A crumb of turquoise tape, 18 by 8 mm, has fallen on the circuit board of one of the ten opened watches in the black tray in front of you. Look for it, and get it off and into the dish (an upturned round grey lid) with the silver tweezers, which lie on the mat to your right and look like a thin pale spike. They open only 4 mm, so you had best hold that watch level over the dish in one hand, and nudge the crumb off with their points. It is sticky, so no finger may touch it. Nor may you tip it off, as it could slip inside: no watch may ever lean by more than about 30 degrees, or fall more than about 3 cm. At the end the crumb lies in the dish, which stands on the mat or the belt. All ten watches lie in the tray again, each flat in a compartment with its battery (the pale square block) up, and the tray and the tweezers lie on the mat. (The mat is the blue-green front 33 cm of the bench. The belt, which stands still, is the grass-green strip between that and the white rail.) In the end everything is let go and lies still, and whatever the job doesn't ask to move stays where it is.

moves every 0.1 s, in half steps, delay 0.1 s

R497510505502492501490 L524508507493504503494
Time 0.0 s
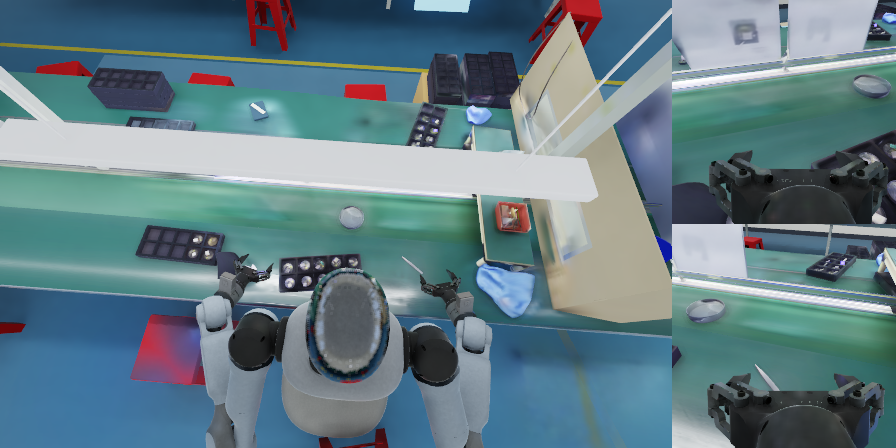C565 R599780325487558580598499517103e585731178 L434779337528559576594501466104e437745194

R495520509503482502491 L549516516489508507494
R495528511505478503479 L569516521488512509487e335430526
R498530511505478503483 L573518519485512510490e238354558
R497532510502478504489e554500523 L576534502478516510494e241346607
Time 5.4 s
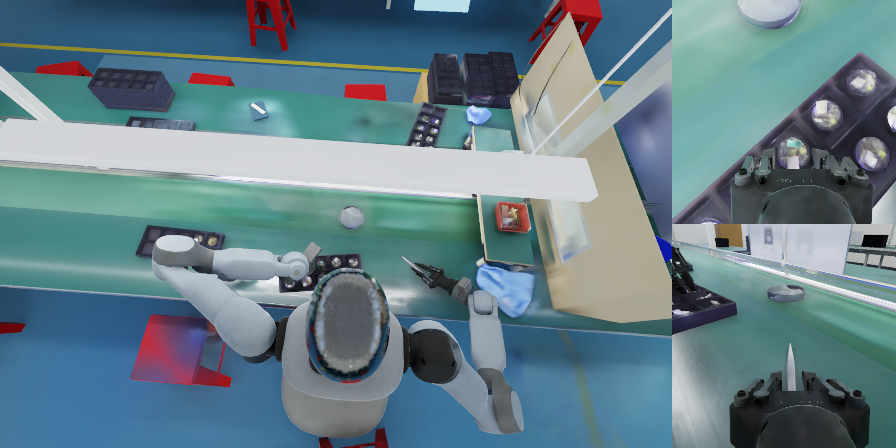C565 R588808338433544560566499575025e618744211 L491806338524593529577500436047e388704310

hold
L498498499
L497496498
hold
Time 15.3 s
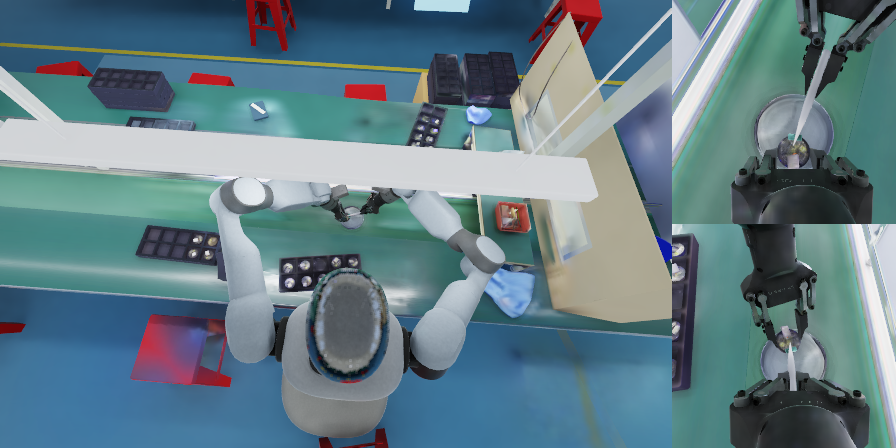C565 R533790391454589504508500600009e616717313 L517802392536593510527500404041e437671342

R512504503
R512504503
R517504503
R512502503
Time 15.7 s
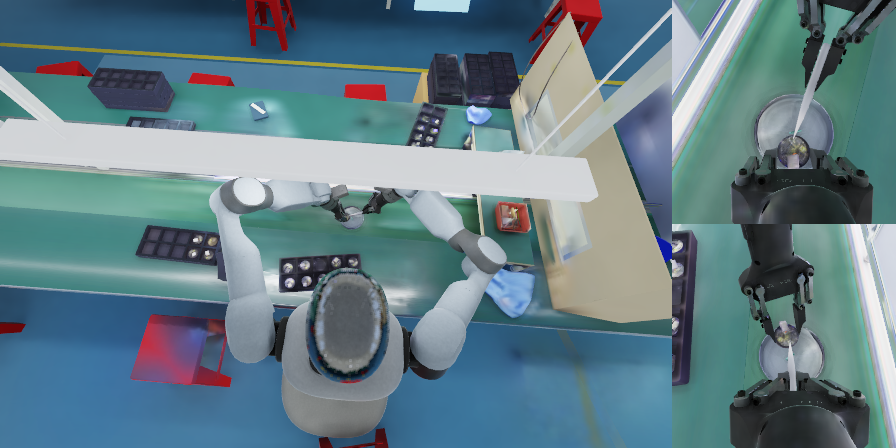C565 R535791392454589504508500600009e617717313 L517802392536593510527500404041e437671342

R508502502
Re504488500
Re504488500
R503500502
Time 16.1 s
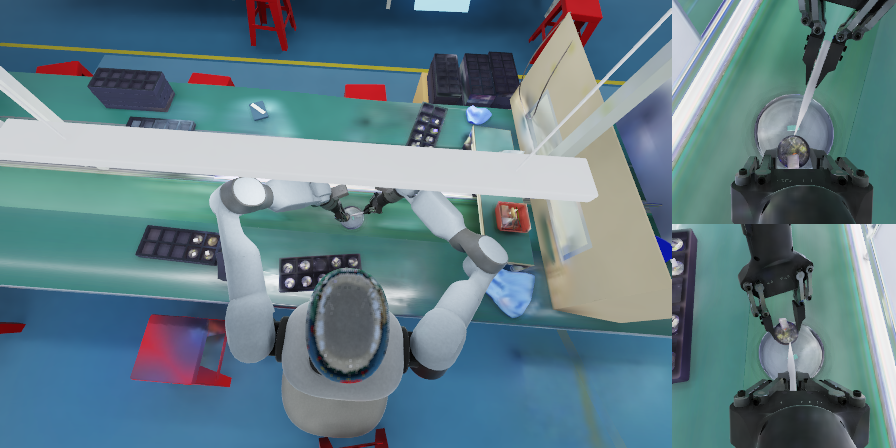C565 R535791392454589504508500600009e618716313 L517802392536593510527500404041e437671342

hold
hold
hold
hold
hold
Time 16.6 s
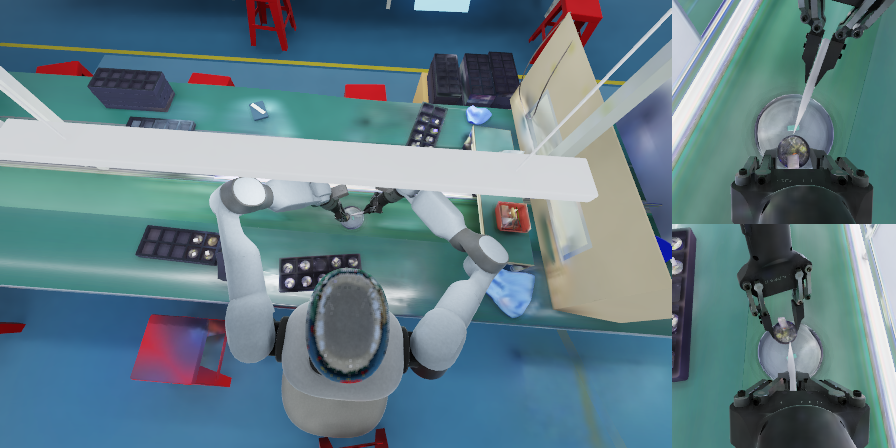C565 R536791392455589504508500600009e618716312 L517802392536593510527500404041e437671342

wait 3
R520490494503504507491 L493492489499496502490
R538480488505510510491 L485484475499492502490
R554488469504514512491 L484478460500492500490
R545498453505512515491 L486480450498490499490
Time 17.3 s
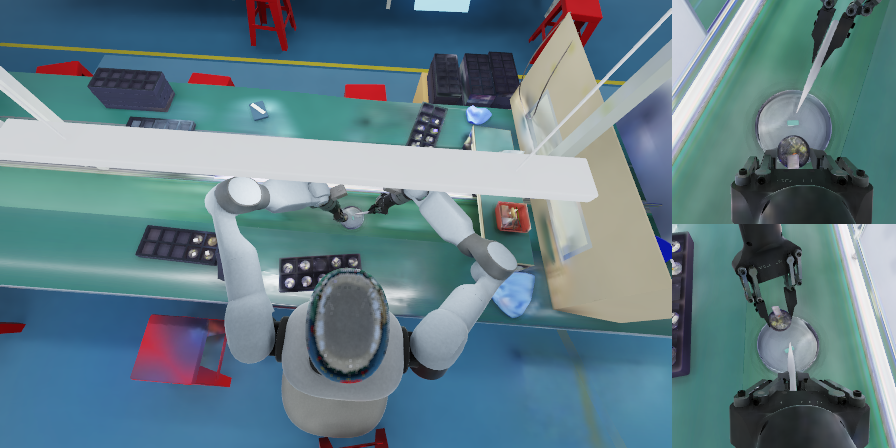C565 R543788390450586510515498599009e625716304 L514799390535593513532501405041e433669340

R543504449506510513491 L488482451498490499490
R539506447504510512491 L484488448498490499490
R539506444506512513491 L483490447498490499490e480472483
R544510443504512512491 L482494445498488499490e483472482
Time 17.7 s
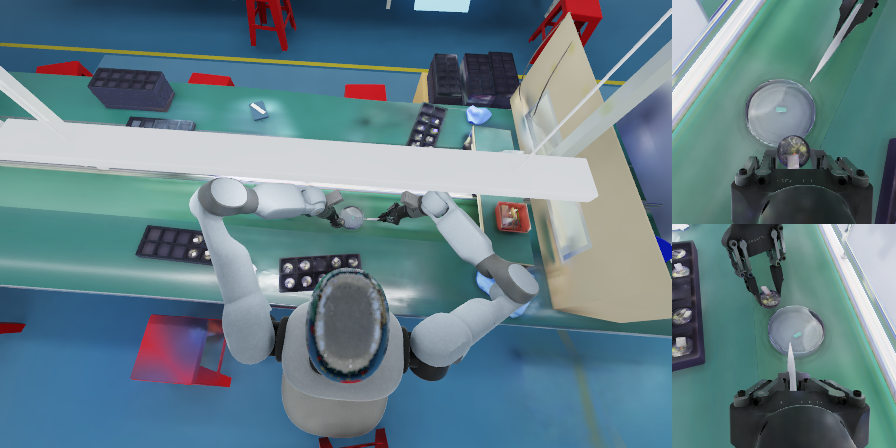C565 R552789382444581517523495597009e635716289 L511796382534593515540500408041e427665337

R543510442503512514491 L478498444500488500490
R541508443505512515491 L478502440500488500490
R544512443504512512491 L480502441497488501490
R543512442504512512491 L481502442497488501490
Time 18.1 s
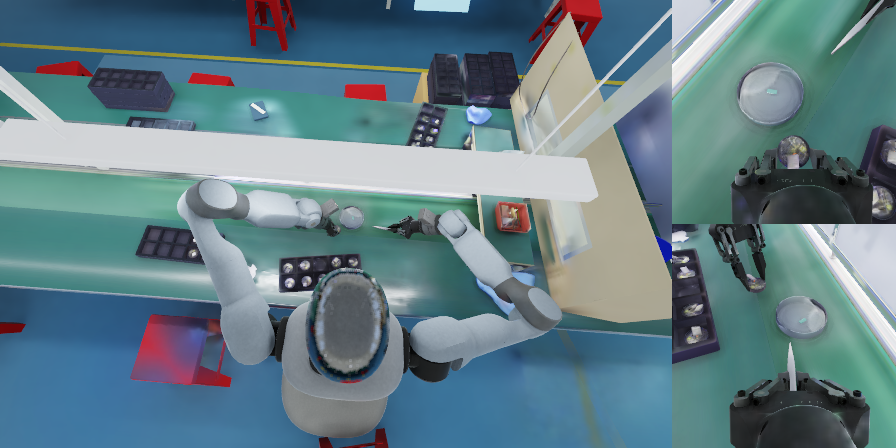C565 R562790371438574526533494594009e643713271 L506796373532593519549501413041e422662334

R543512442506512513491 L478502444498488499490
R541514443504512512491 L479502443498488499490
R541514443503512514491 L478502444498486499490
R544514440503512514491 L480502441498488499490
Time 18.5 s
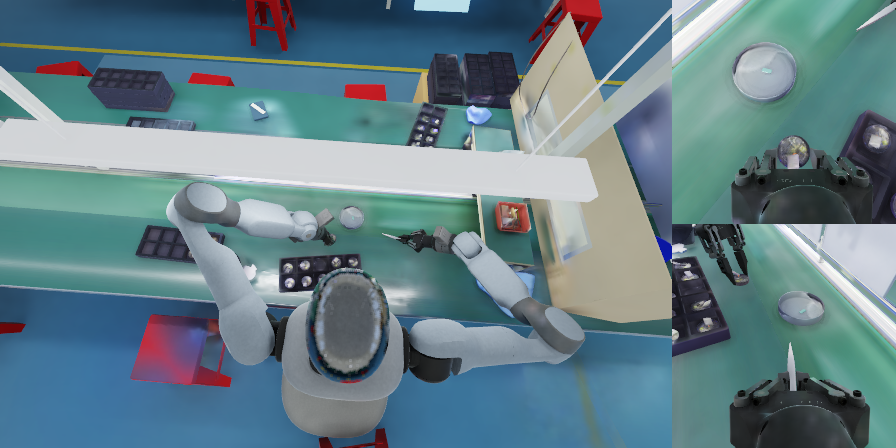C565 R571792361434566536543493590009e648704256 L502796363530593522558500418041e416662330

R544518440503512511491 L479502443500488500490
R540516442502514513491 L480502444500488500490
R541516441503514514491 L480502441498488499490
R541518443503512511491 L479502445497488501490
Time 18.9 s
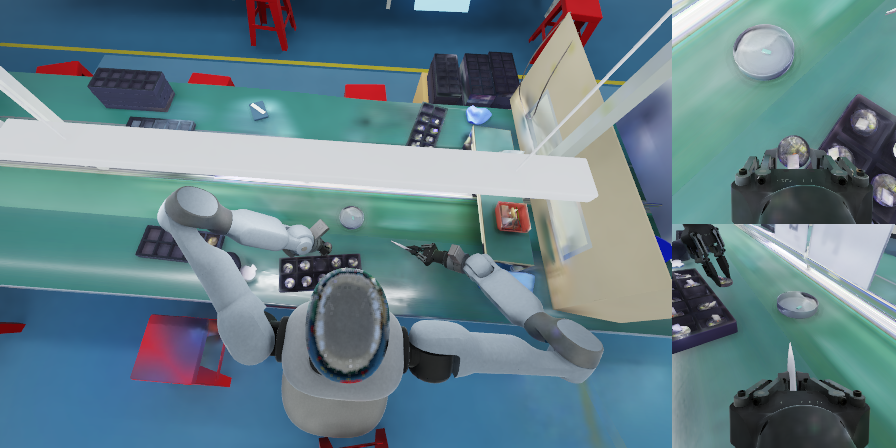C565 R581793349432556547553494585009e649695247 L496796352528592526567501425041e410663327

R535524451502512513491 L481502446497488501490e467522485
R528528461504512512491 L482504452498488499490e467526485
R524532465501510510491 L488506455499490497490
R518524471500510507491 L490504463498494499490
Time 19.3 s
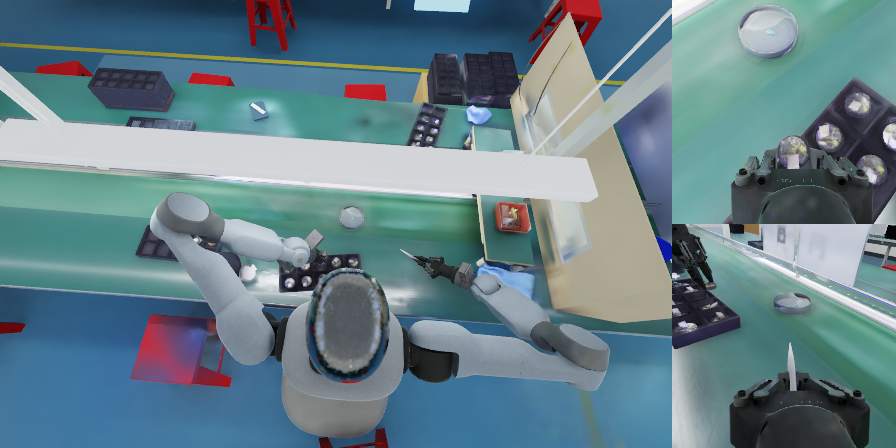C565 R586797342431550553559496580009e649691245 L492796345525593528573501431041e406666325

R509514485501506503491 L494504475
R500518488500502504491 L496502484500496500490
R500516496501504505491 L493504484
R501522491500504504491 L495506478498498499490
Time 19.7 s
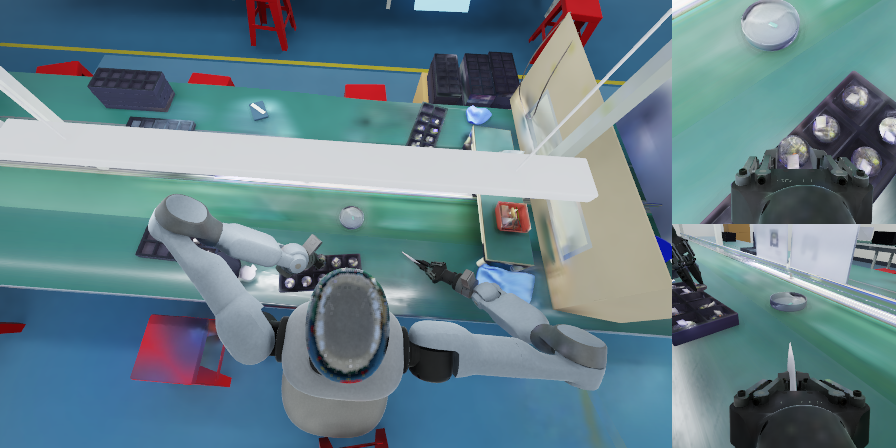C565 R588800340432546557563497578009e649692245 L491797341525593529575501434041e404667324

R500518493501504503491 L495504485498498499490
R499514495 L497502486500498500490
R498514492501502503491 L496502488500496500490
R499512495 L498504485
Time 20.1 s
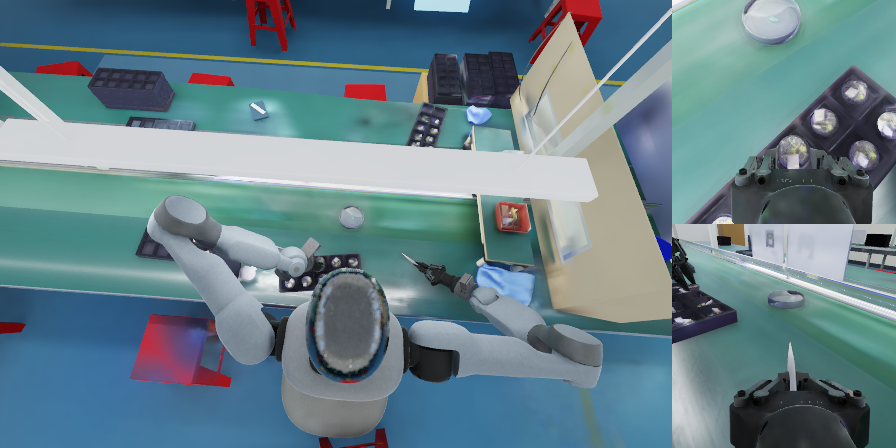C565 R588803339432544559565498576009e649694246 L490797339524593529576501435041e403668324

R499516495500502504491 L497504486
R499510497 L497502489
R499508495 L499502495
R498502496
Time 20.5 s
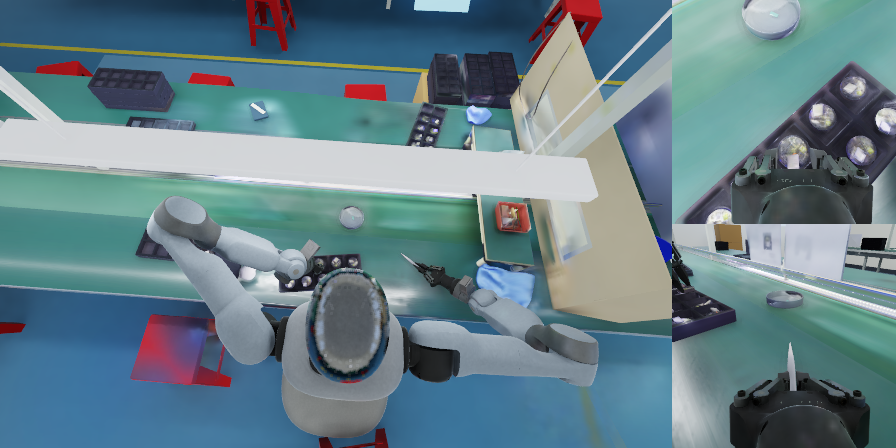C565 R589804339432543560566499575009e649696247 L489798337524593529577500436041e403669324

R498502496
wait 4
R498504499 L503508502
R500508500 L508516507
R500510500 L508520510
R503510499 L505518510
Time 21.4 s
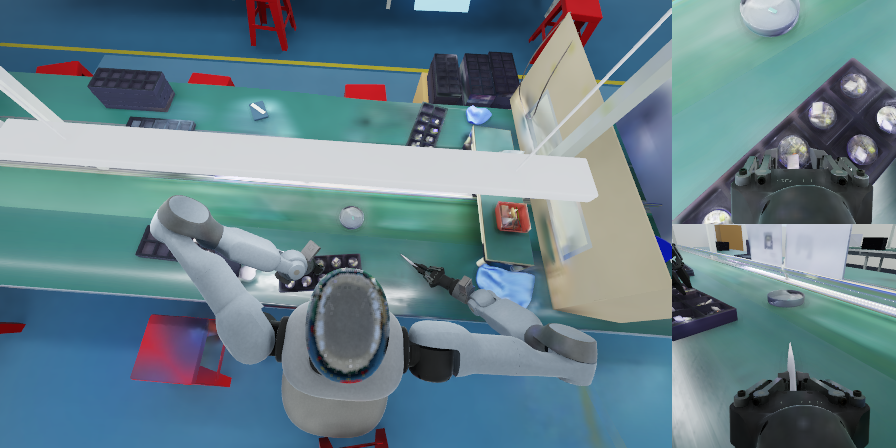C565 R588806338432543560566499575009e649697247 L490801337524593529577500436041e404670325

R502506501 L503510507
R502506501 L502508504
R502506501 L503510502
R503508499 L503512502
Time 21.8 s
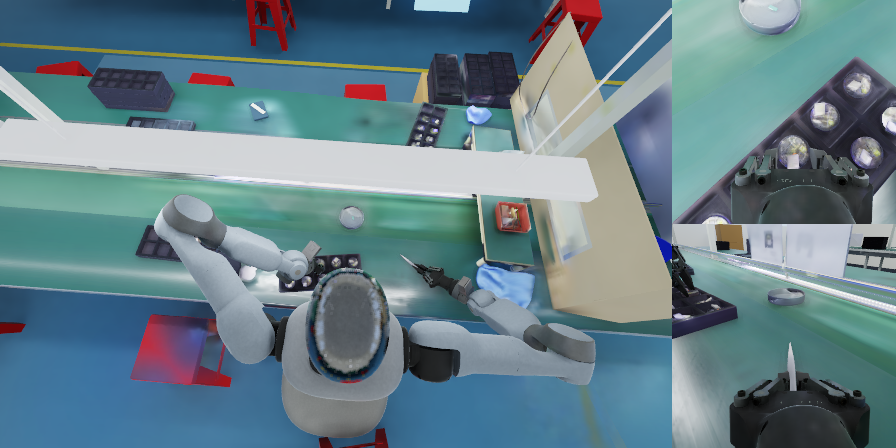C565 R588807338432542560566499575009e649698247 L490803338524593529577500436041e405672327

R503508499 L502512504
R502508501 L502512504
R502506501 L501510503
R503506499 L502506501
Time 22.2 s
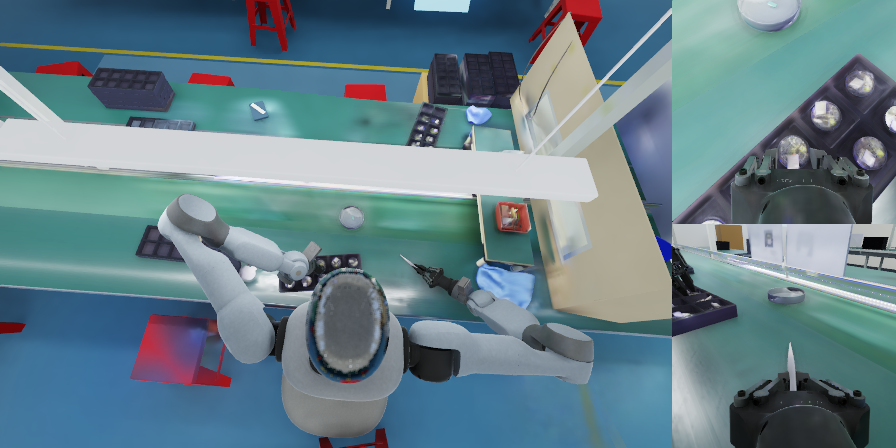C565 R588808338432542560566499575009e649699247 L490805338524593529577500436041e406674328

R503504499
R503504499 Le496508500
R503504499 Le495508497
R503504499
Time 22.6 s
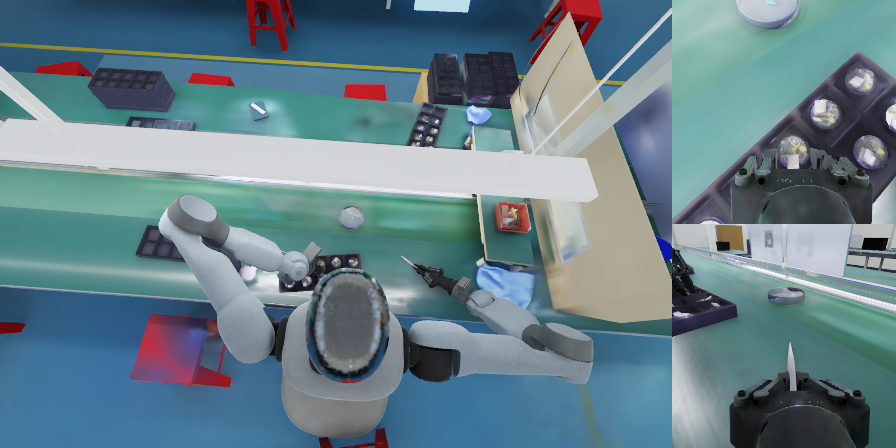C565 R588808338432542560566499575009e649699247 L490806338524593529577500436041e406674328

R503504499
R503504499
R503504499
R503504499
R503502499498502499514 L500500500500498500514
R503502499498500499514 L499500502500498500506
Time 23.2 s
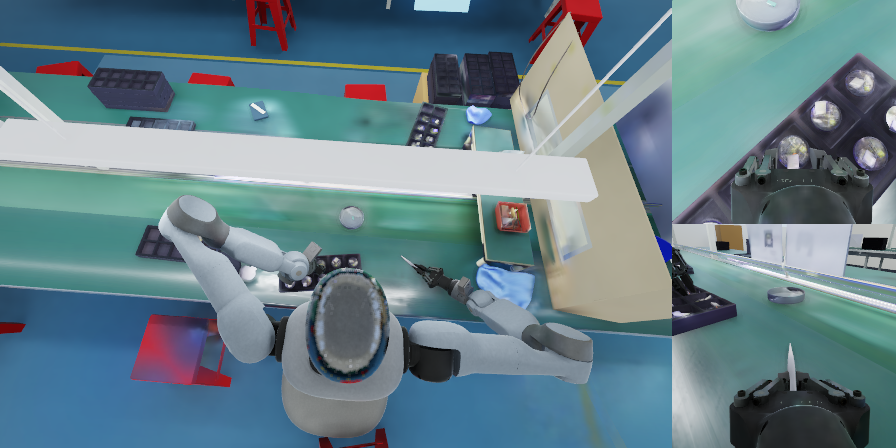C565 R588808339432543560566499575010e649699247 L491806338524593529577500436042e406675328

R501500498500500500511
hold
R497502498
R497502498
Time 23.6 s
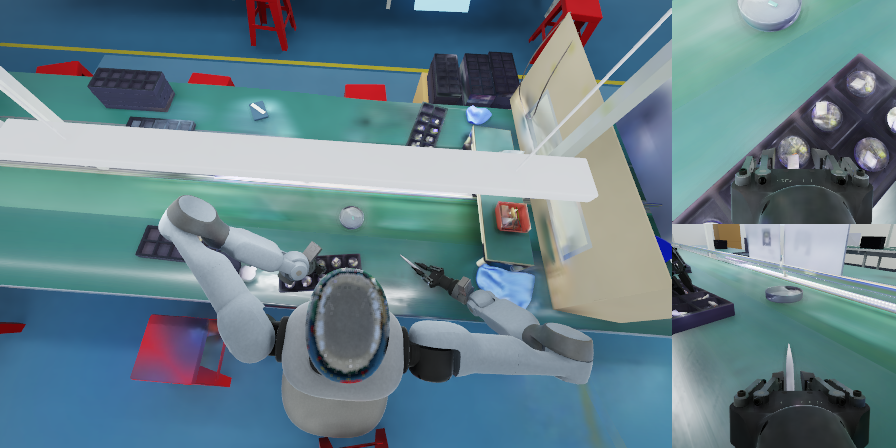C565 R589808339433543560566499575021e649698247 L490806338524593529577500436047e406674327

R497500498
R501478494 L498482496
R505454491 L496464495
R511432493502500501521 L493446489
R511422493502500501520 L490438485
R513424494503500499534 L489434479500502500524
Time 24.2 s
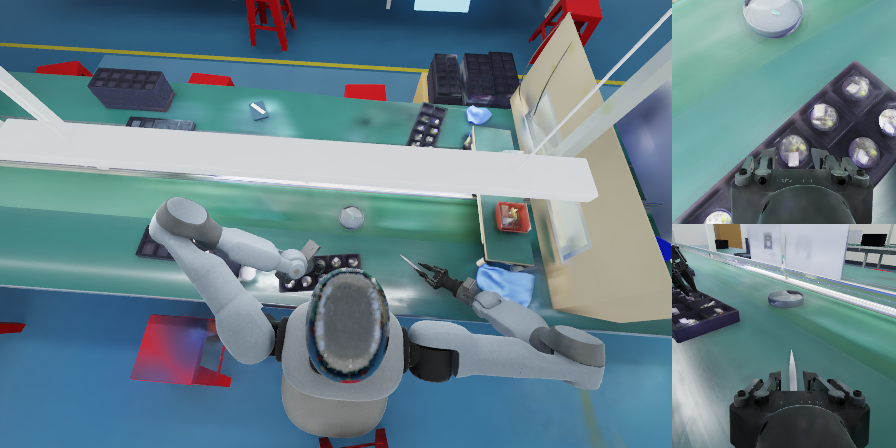C565 R591801335433544559566500575033e649691245 L489798337524593529577500437047e402670323

R513430494504500500524 L487434478500502500524e449478441
R509446496503500502525 L489446484500500500529e456490450
R507458500503500502514 L496458488501500498516
R501472503503498502508 L499478495500502500509
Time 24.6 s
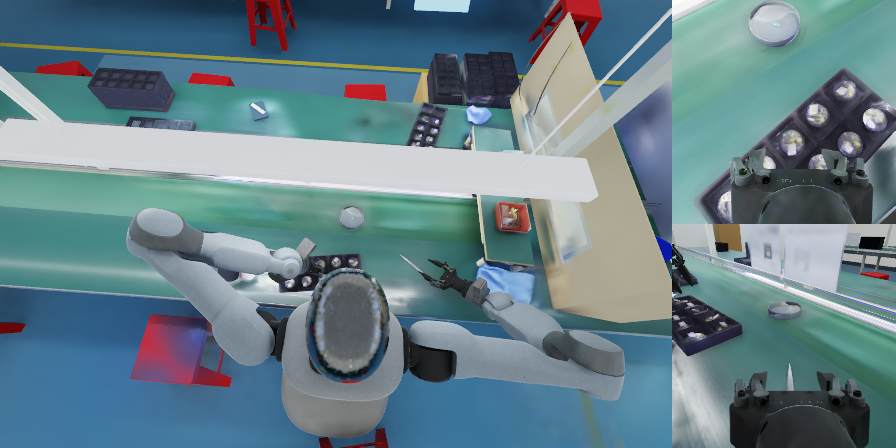C565 R594790333433544560566500575066e648680241 L487786334524593529577500437076e394665314

R499484506 L500494496
R498490508
R498490511
R498490511
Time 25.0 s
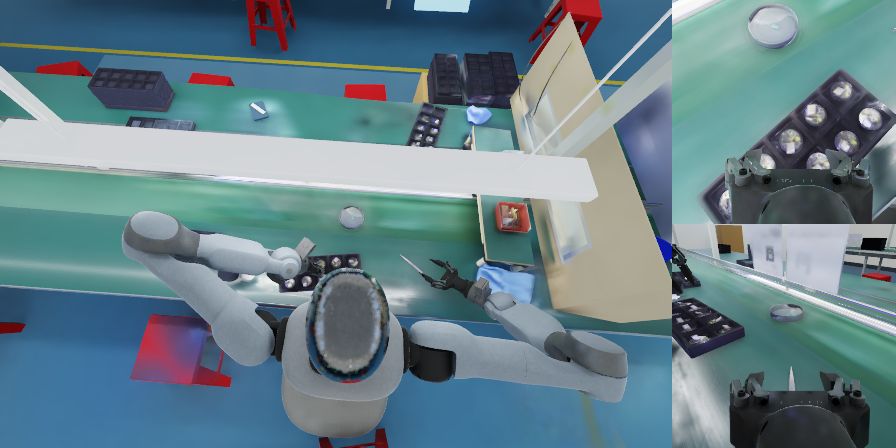C565 R594789332432544559566500575071e648679241 L486784333524593528577500436081e393664312

R499490509
R499492506
R500494504
R501496503
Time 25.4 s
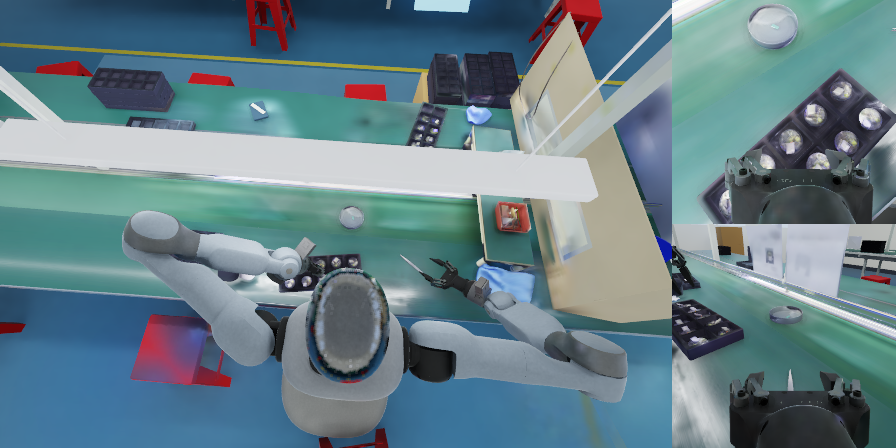C565 R594788333432543560566500575071e648679241 L487784333524593528577500436081e393664312

hold
hold
hold
hold
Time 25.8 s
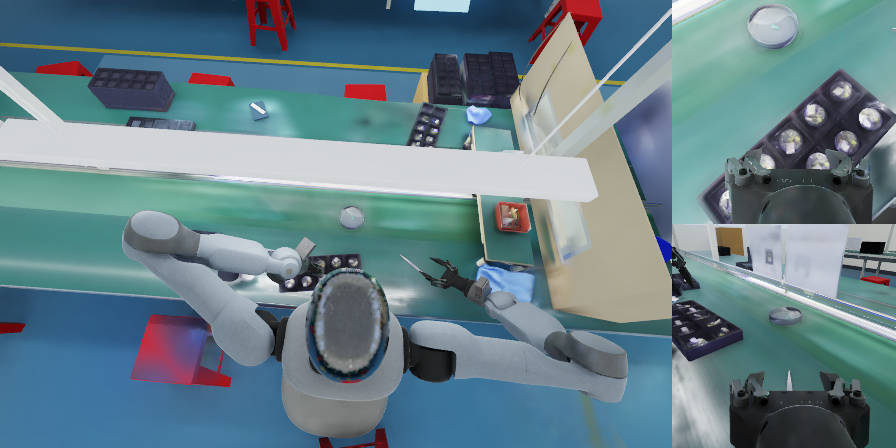C565 R594787333432543560566499575071e648679241 L487784333524593528577500436081e393664312

hold
hold
hold
hold
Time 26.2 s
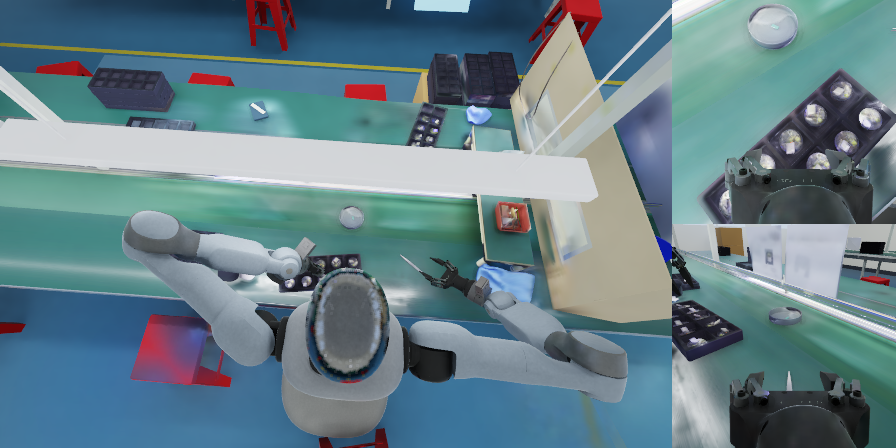C565 R594787333432543560566499575071e648679241 L487784333524593528577500436081e393664312

hold
hold
hold
hold
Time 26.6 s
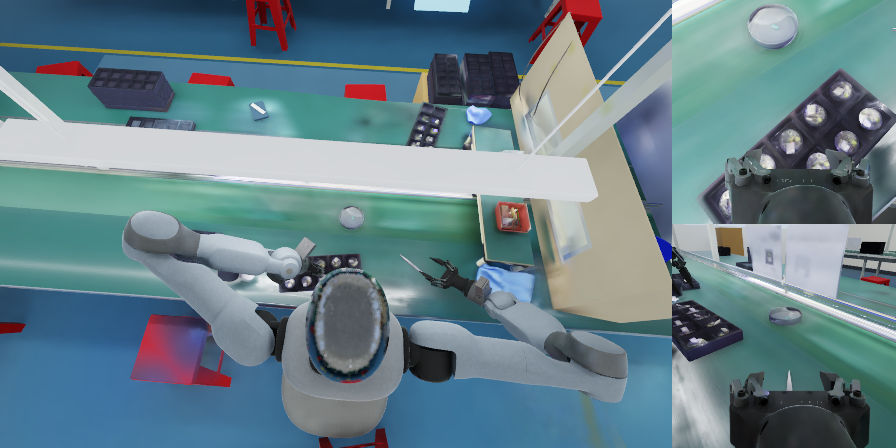C565 R594787333432543560566499575071e648679241 L487784333524593528577500436081e393664312

done
